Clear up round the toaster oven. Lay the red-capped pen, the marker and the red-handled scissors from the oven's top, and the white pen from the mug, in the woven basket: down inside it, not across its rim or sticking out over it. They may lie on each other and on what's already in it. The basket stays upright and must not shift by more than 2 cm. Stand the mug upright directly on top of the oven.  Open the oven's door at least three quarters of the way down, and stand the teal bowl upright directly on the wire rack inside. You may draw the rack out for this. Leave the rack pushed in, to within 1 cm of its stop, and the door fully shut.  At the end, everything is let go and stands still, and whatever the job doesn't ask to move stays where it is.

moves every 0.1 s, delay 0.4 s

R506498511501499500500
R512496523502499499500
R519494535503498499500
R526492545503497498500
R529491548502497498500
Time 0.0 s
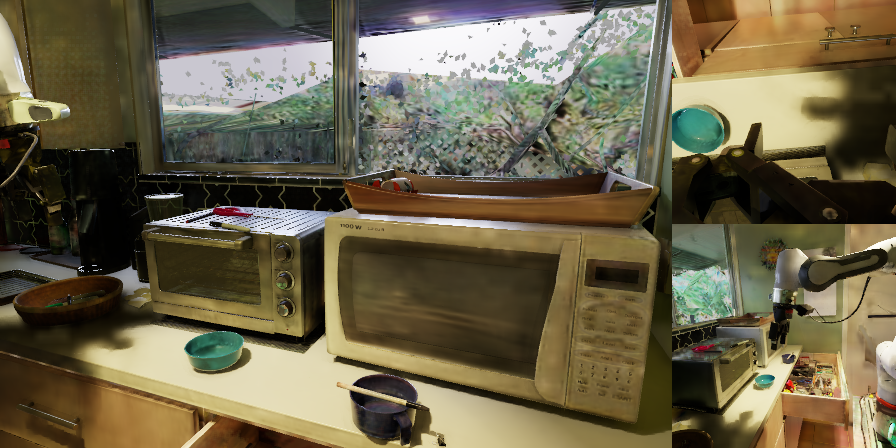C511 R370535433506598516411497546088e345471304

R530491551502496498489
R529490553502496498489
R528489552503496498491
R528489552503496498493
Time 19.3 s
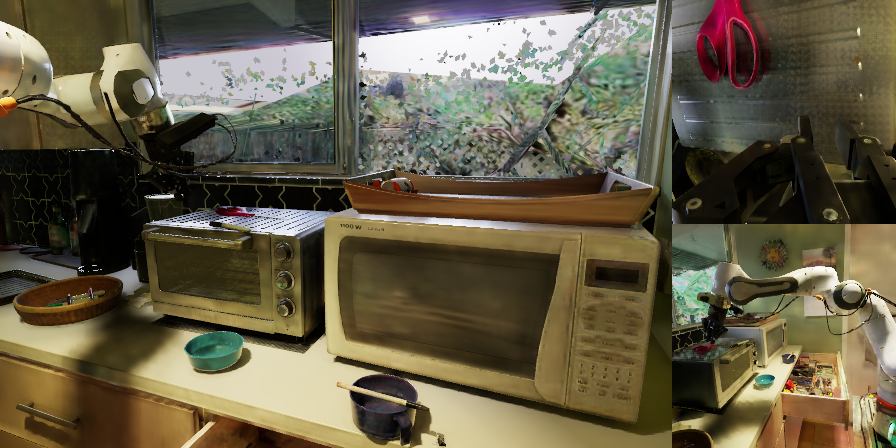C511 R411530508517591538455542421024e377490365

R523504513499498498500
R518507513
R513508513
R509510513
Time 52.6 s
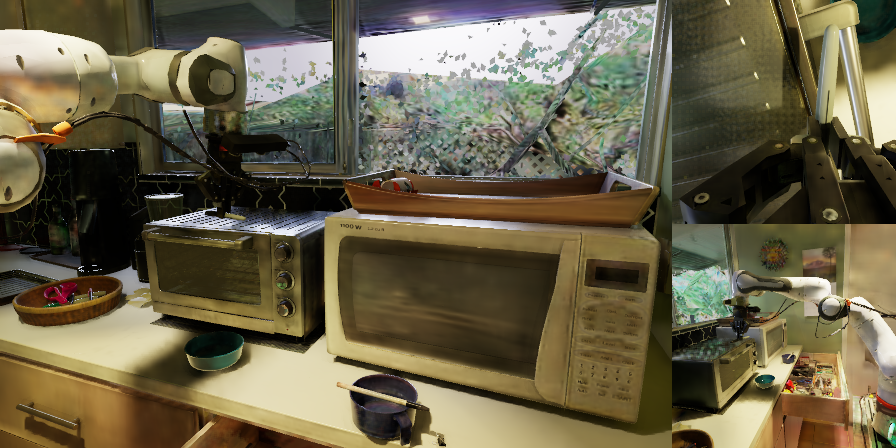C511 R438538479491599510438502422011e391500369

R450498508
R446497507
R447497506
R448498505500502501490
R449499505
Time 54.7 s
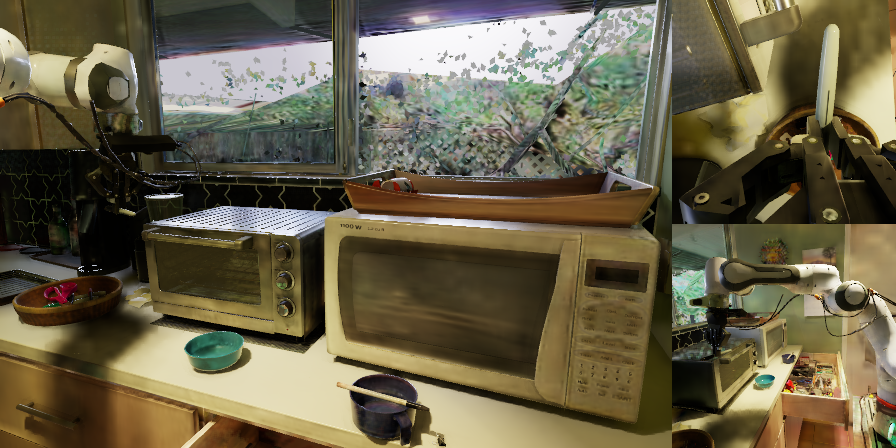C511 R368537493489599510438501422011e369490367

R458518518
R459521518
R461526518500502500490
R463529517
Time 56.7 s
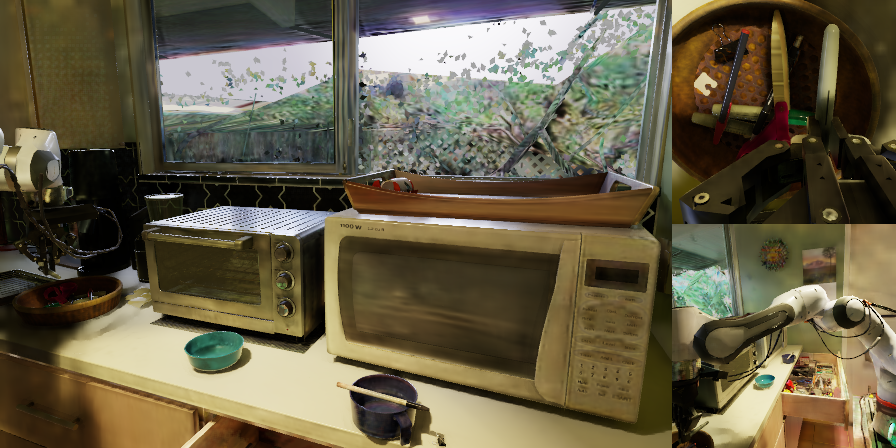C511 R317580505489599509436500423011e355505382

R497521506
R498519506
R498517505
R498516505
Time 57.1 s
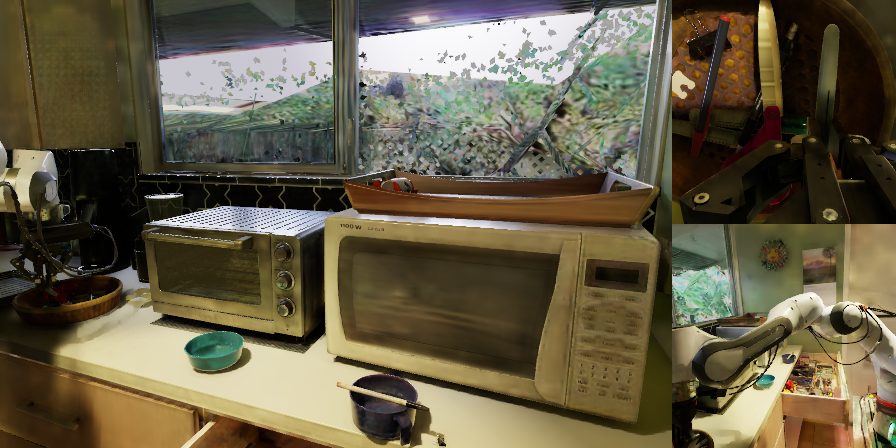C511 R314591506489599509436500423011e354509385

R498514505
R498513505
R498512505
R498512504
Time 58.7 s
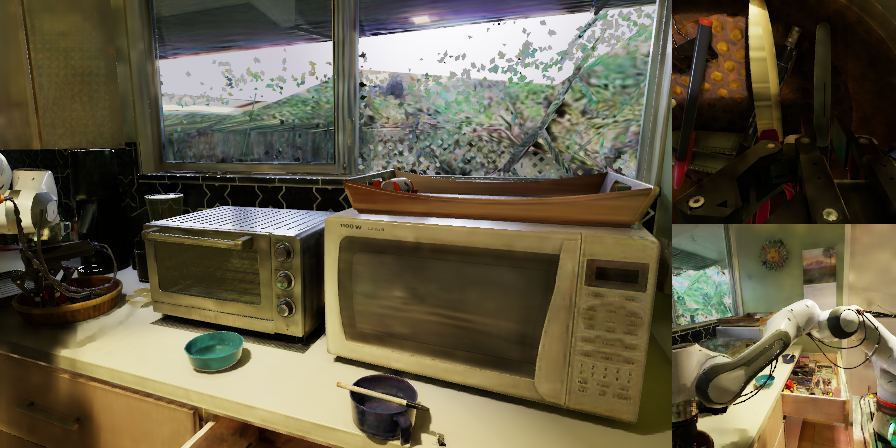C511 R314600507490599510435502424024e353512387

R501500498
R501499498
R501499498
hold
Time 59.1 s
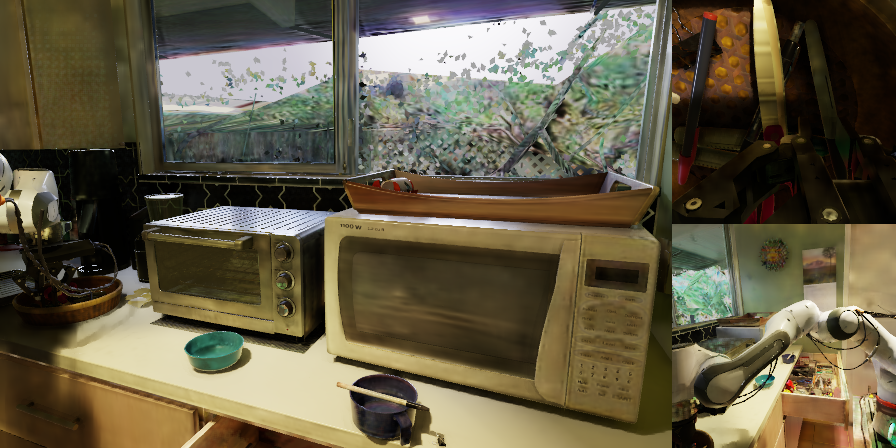C511 R313600508490599511435502424024e353513387

hold
hold
R501487498
R502473497
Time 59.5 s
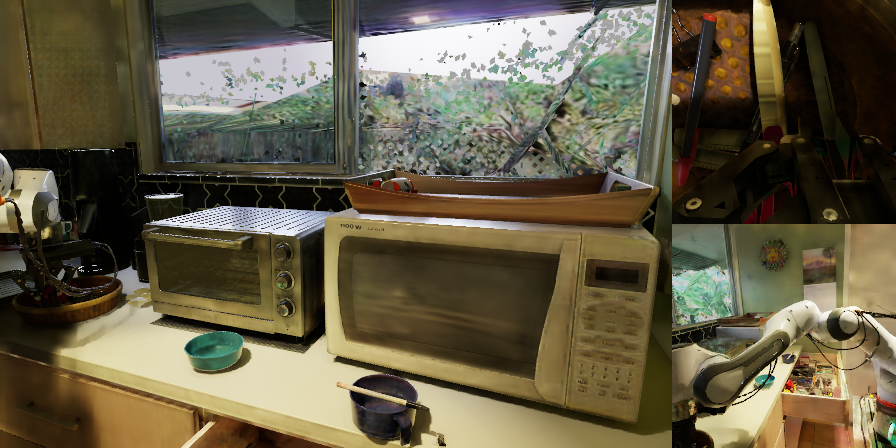C511 R314600508490599510435501424024e353513387

R508462492
R513455485
R521458475
R528466467499498501500
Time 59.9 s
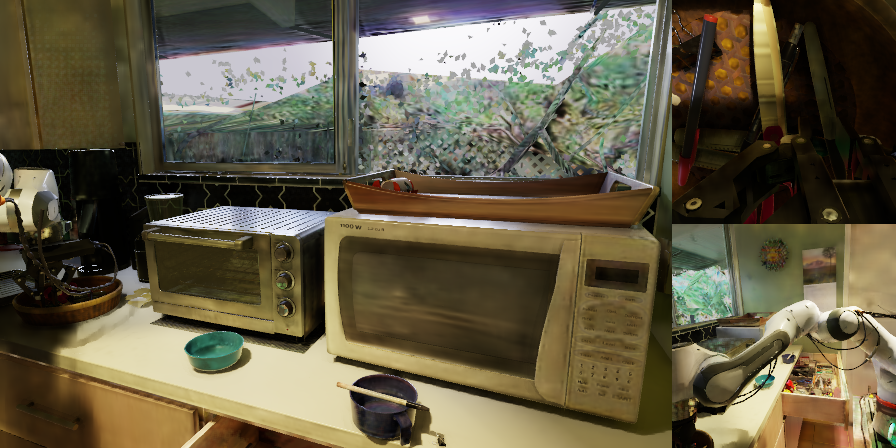C511 R314597508491599510434502425024e353511386

R533476457499498502500
R535482451498497502500
R535485450499496503500
R534486450500496503500
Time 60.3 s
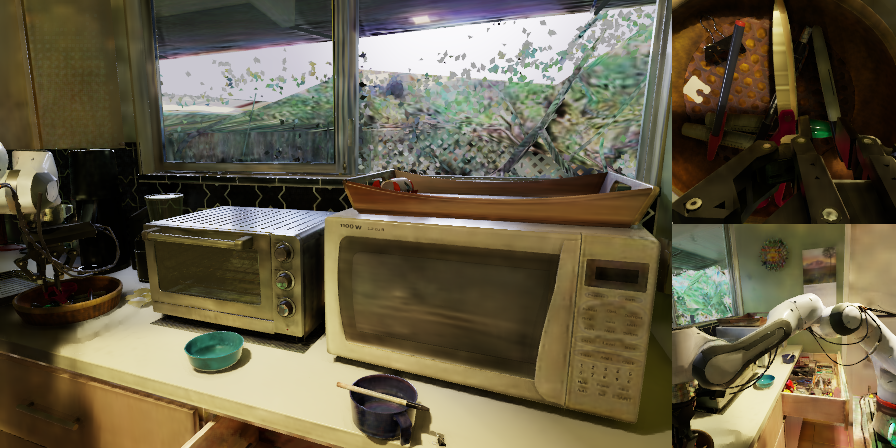C511 R319586507492599512434504425024e355506383

R534488450501496502500
R534489450501497502500
R535491451501497502500
R535493452501497502500
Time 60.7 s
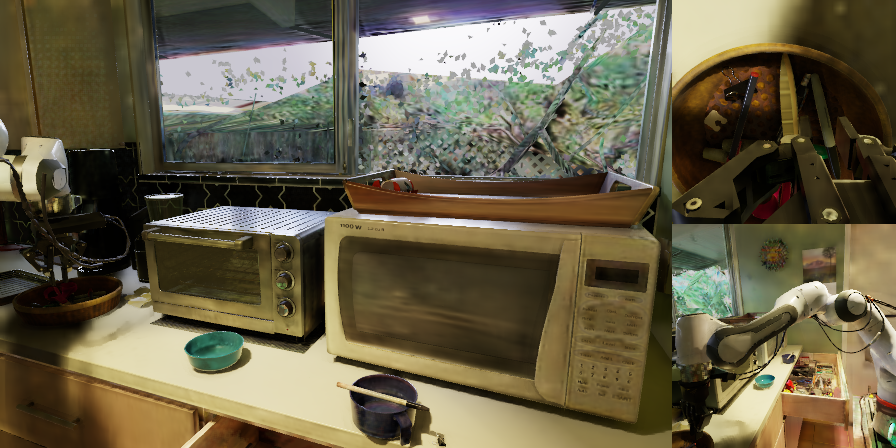C511 R330581498491599509434502425024e360496375

R536494453502497501500
R536496455502497501500
R537498455502497501500
R537499456502497501500
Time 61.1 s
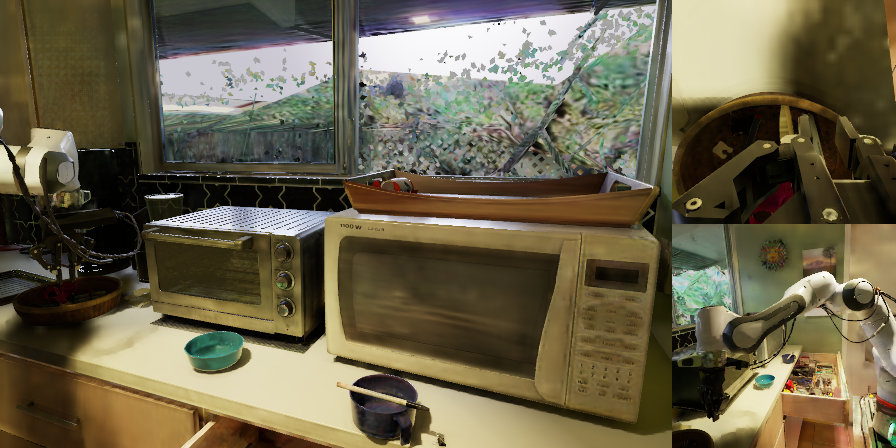C511 R341577489491599509435500424024e363488366

R538500458503497501500
R539501459503497501500
R539502459503497501500
R540503460503498501500
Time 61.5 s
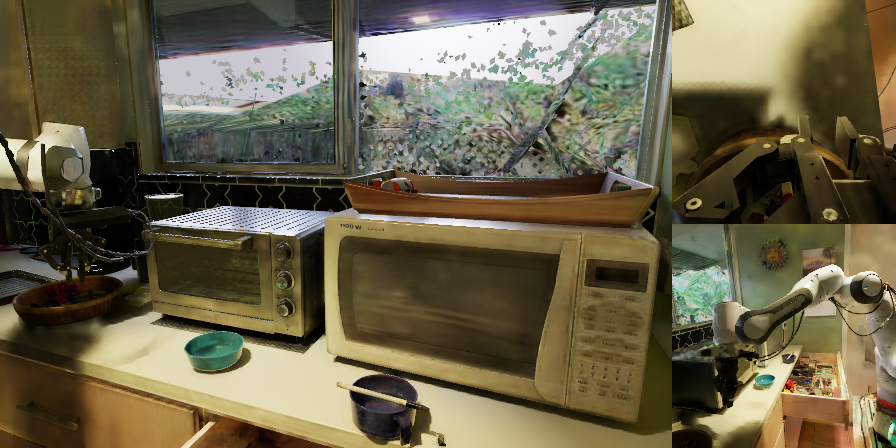C511 R353575479490599508436500423024e365482357

R541503461503498501500
R540503462503498501500
R540503462503498501500
R540504463503498500500
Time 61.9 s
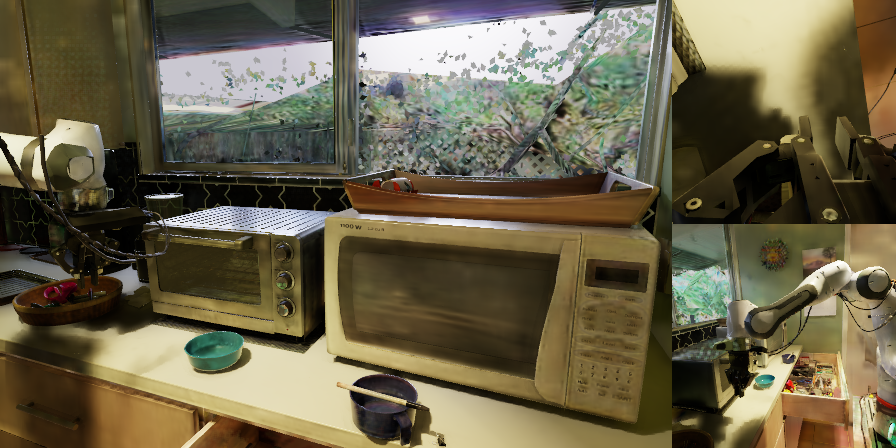C511 R365575471490599508438500422024e365478350

R540504464503498500500
R540504465503498500500
R540504465503498501500
R540504466503498501500
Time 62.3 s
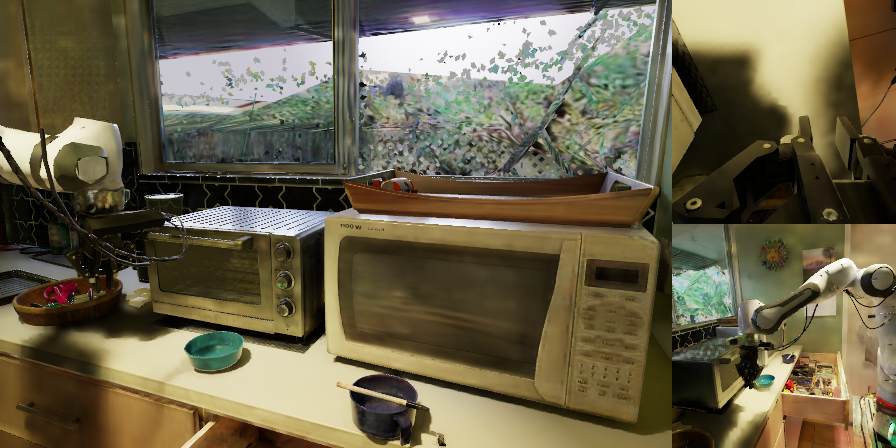C511 R378575463489599508438500421024e365475344

R540504466502498501500
R540504467502498501500
R538504467502498501500
R538504467502498501500
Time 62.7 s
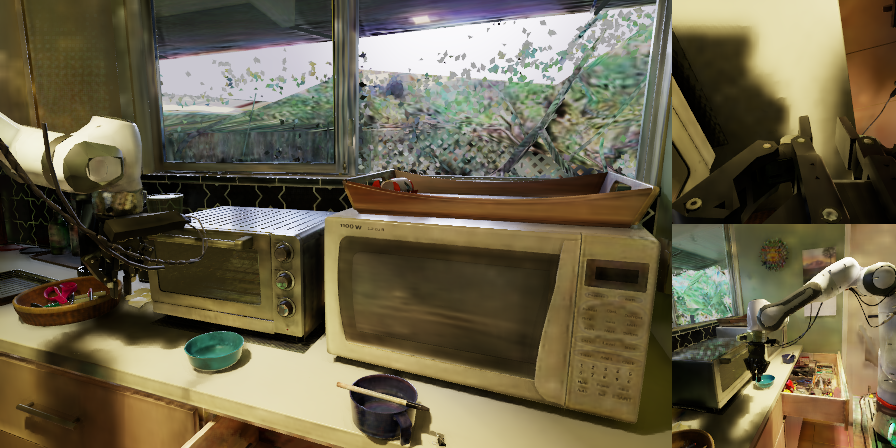C511 R393575455489599509439500421024e366474340

R538504467501498502500
R537504467501498502500
R537504468501498502500
R537504469502497502500
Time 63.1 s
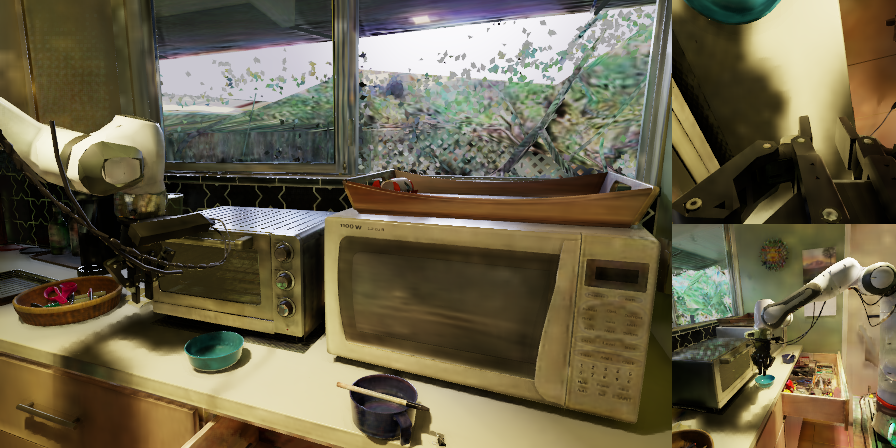C511 R405575450490599510440501420024e367474338

R536503471502497502500
R536503473502498502500
R537503474501498502500
R537503476501498503500
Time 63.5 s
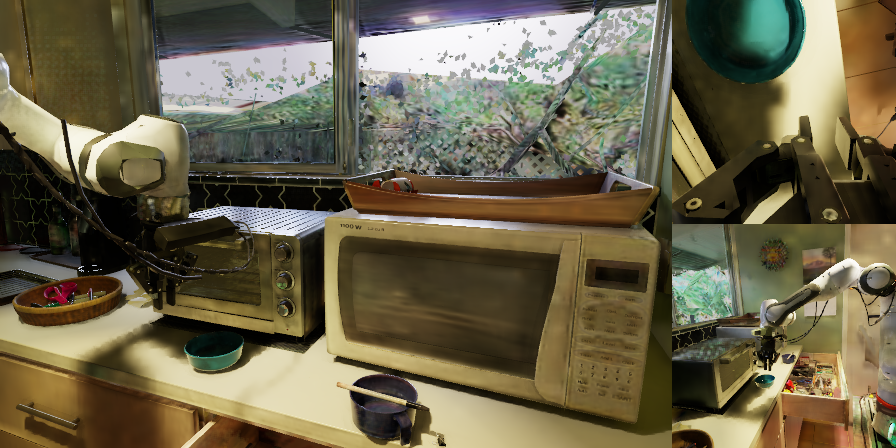C511 R421576442490599509441501419024e369473336

R539504479502497503500
R541505481502497503500
R541506482502497503500
R542506483502498503500
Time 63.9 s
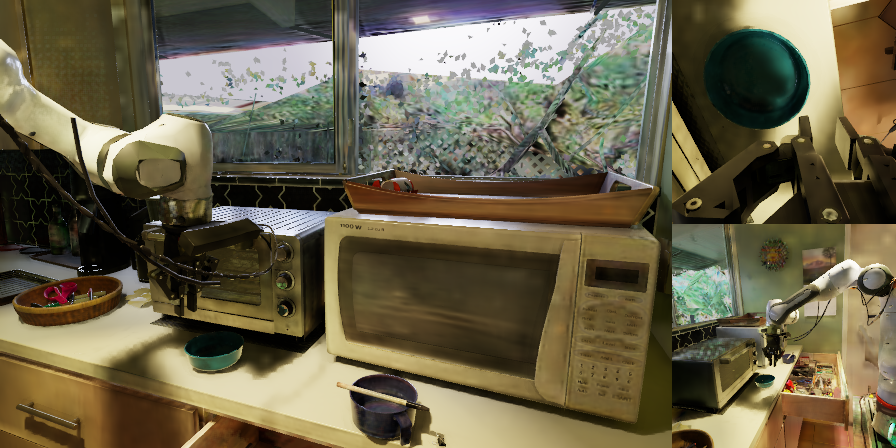C511 R431575435490599509441501419024e372474336

R542506484502498503500
R542506484502497503500
R542505484502497503500
R543505484502497503500
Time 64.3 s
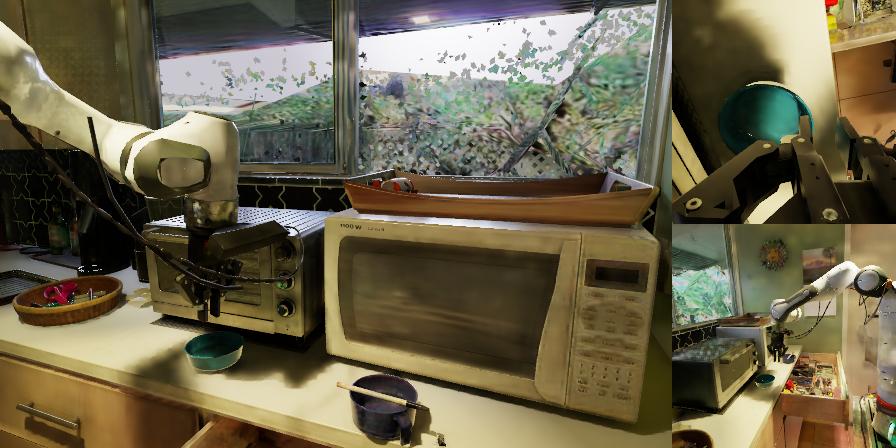C511 R446576428490599509442502418024e376475336

R543505485502497503500
R543505485502498503500
R544506485502498503500
R544506485502497503500
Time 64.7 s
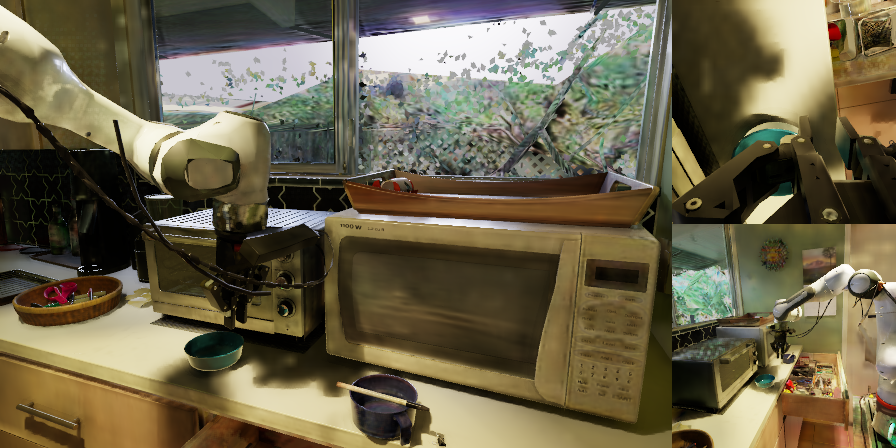C511 R460576422489599509443501418024e381477338

R544505485502497503500
R545505485502497503500
R545505485502497503500
R546505485503497503500
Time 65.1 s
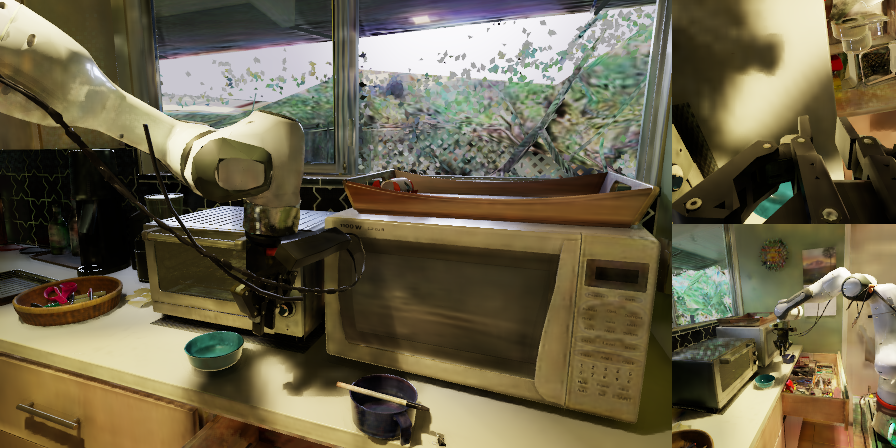C511 R473577416489599509444501417024e388480340

R547505485503497502500
R547505486503497502500
R547505486503498502500
R547505486503498503500
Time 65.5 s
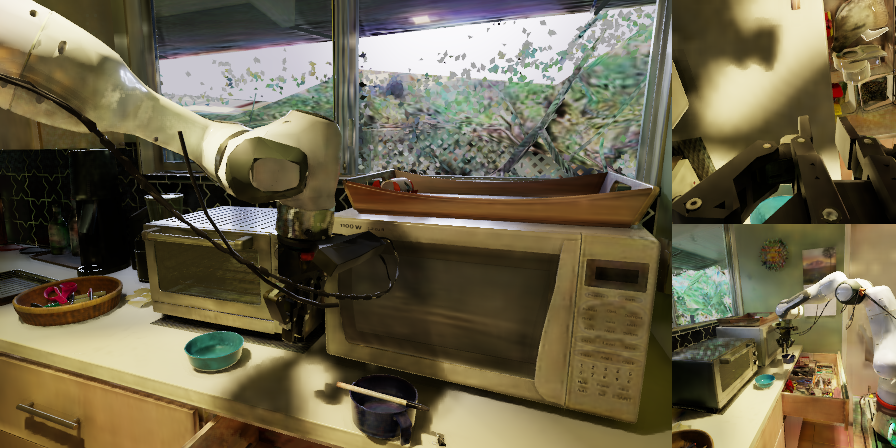C511 R486577410488599508445500416024e395484341

R547505486503497503500
R535505492503497502500
R532507494504498502500
R527508495504498502500
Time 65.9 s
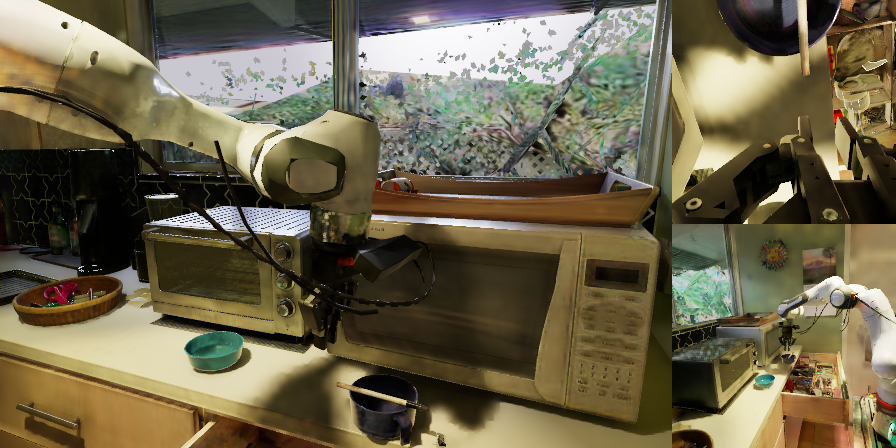C511 R499577405488599508446500416024e403490343

R526508495504498502500
R523508495504498502500
R517510497504498502500
R511512499504498502500
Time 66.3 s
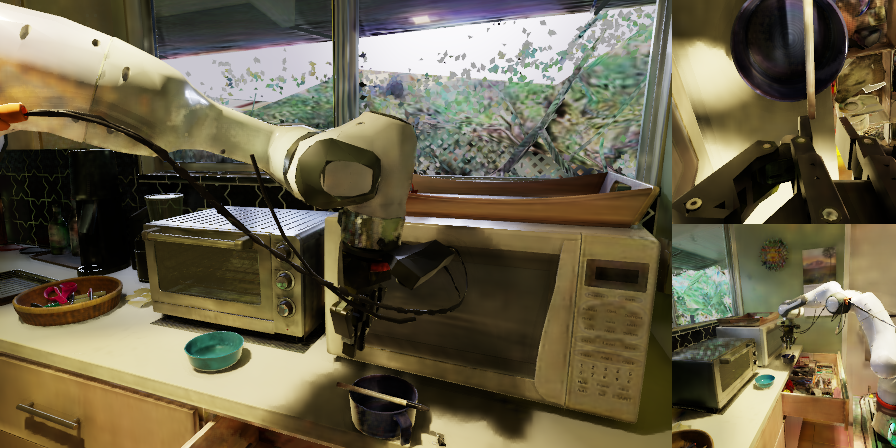C511 R507579402487599508446499416024e409495344

R507513500504498502500
R505512500504498502500
R505511500504499501500
R505511500504499501500
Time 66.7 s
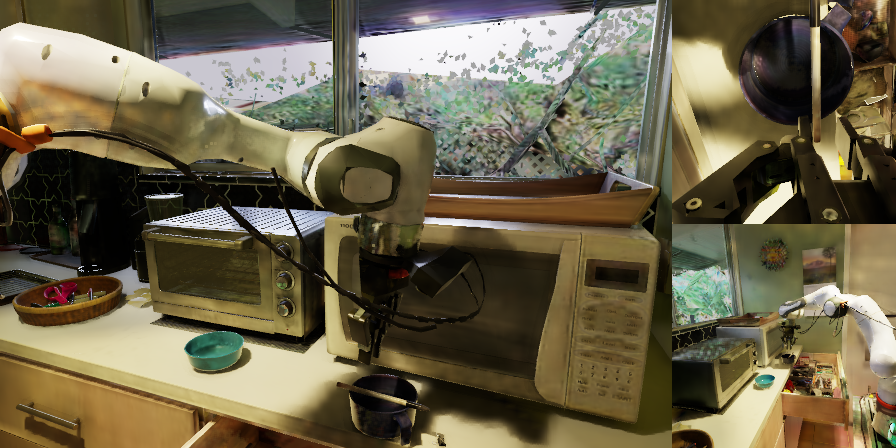C511 R512581401487599507447499415024e413499344

R506511500504499501500
R506508500504499500500
R506506500505499500500
R506504500505499500500
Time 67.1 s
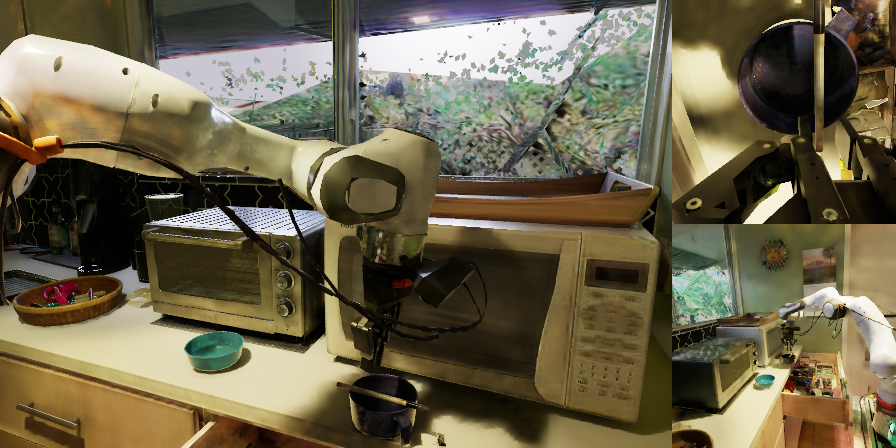C511 R512584400486599507447498415024e414501345

R506503501505499500500
R506503501505499500500
R506503501505499500500
R506503501504500500500
